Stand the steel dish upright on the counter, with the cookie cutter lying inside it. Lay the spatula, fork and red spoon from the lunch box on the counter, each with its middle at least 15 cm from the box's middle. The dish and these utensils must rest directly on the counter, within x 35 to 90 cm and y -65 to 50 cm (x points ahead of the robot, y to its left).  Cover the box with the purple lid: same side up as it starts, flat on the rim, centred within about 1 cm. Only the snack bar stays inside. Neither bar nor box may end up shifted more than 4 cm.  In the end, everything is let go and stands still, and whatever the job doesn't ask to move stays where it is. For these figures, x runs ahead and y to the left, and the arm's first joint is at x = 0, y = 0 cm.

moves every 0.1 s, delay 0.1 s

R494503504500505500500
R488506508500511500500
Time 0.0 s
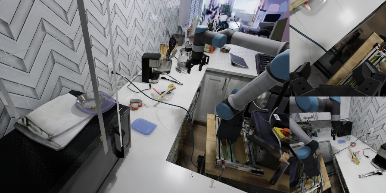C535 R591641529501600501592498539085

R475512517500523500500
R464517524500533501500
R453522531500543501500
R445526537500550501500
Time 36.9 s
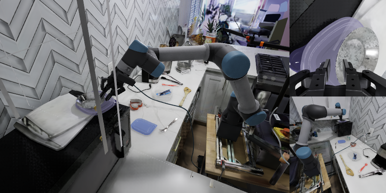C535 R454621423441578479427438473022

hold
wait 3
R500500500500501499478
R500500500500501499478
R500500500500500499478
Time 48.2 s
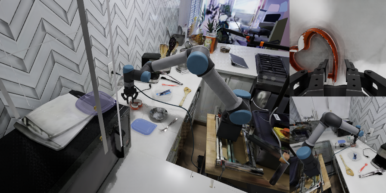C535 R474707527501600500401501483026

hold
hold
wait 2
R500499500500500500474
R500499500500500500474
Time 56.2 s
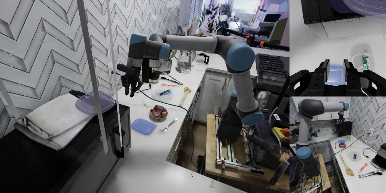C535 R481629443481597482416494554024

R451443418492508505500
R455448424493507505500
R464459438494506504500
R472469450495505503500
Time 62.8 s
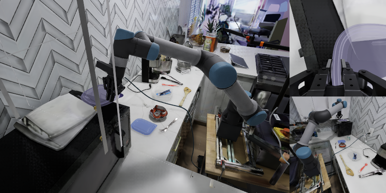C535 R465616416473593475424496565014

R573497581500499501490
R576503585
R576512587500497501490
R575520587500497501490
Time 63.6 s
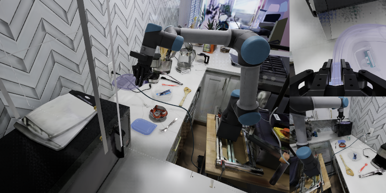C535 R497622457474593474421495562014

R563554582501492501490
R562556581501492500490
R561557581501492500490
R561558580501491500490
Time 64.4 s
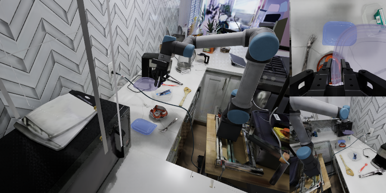C535 R525649497478593472413495550014

R561558580501491501490
R561558580501491500490
R560558580501491500490
R560558580501491500490
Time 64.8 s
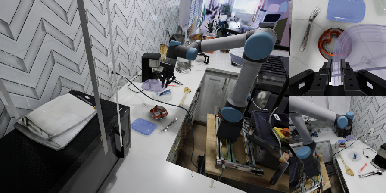C535 R539663517480593471410494543014

R557558579501492500490
R553557577501493500490
R544552570501494500490
R536548563500496500490
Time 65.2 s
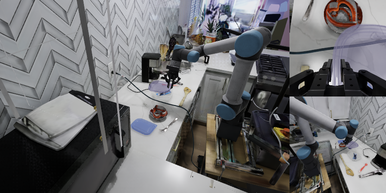C535 R552677536482594470407494536014

R527543558500497500490
R520540554
R514534546
R510529540
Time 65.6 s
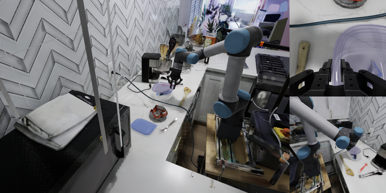C535 R559687551483594469406494534014

R506520528
R504512518
R502506511
R501502506
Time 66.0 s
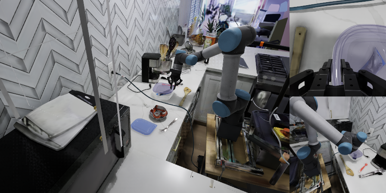C535 R560693558483594469406494533014

R501501504
R501500502
hold
hold
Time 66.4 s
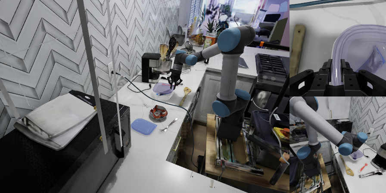C535 R561694559483594469406494533014

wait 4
R501505498501499502490
R503510498502499504490
R503512498502499505490
R502513498501499504490
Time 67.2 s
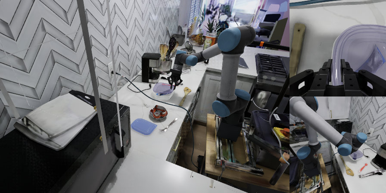C535 R561695559482594470406492533014

R501512499501499503490
R500511499
R500509499
R500507499
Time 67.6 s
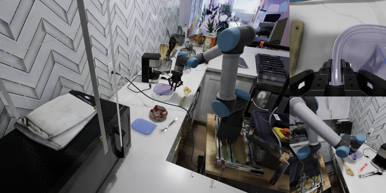C535 R562697559480594471406489532014

R500505500
R500503500
R500503500
R500502499
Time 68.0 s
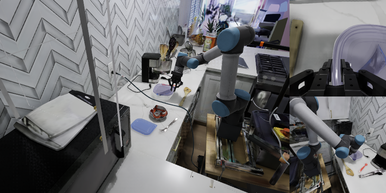C535 R562698559479594471406489532014

hold
hold
hold
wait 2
R500499500500500500514
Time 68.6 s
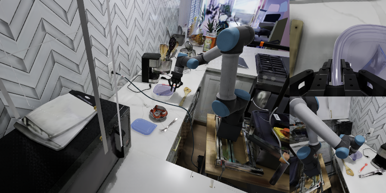C535 R562699559479593471406489532014

R500500500500500500514
R500499500500500500514
R500499500500500500514
R502490503500500500514
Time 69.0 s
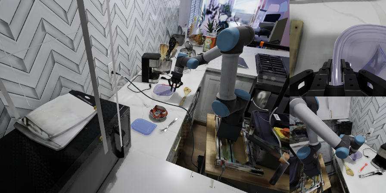C535 R562699559479593471406489532021

R504480507
R508462512
R511448517
R511447517
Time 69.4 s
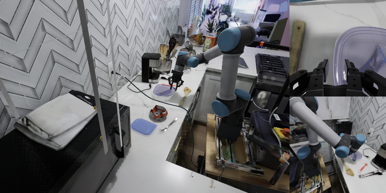C535 R563695560479593470406489532028

R510451516
R507464512
R505476509
R503486506
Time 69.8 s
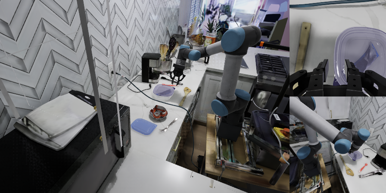C535 R565684563479593470406489532028

R501492504
R500495503
R500496503
R500497502
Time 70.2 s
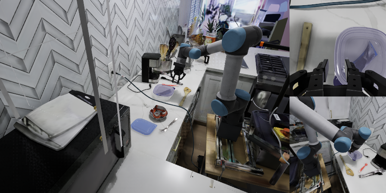C535 R565682564479593470406489532028

R500498502
hold
hold
hold
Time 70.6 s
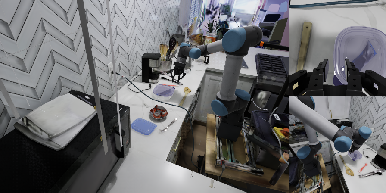C535 R565681564479593471406489532028

hold
hold
hold
hold
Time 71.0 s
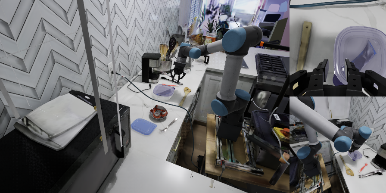C535 R565681564479593471406489532028

hold
hold
hold
hold
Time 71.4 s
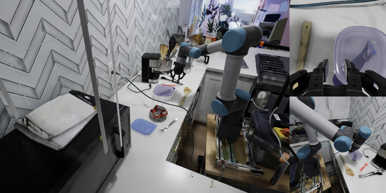C535 R565681564479593471406489532028

hold
hold
hold
hold
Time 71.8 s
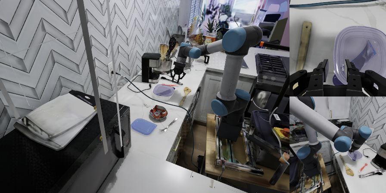C535 R565681564479593471406489532028

done
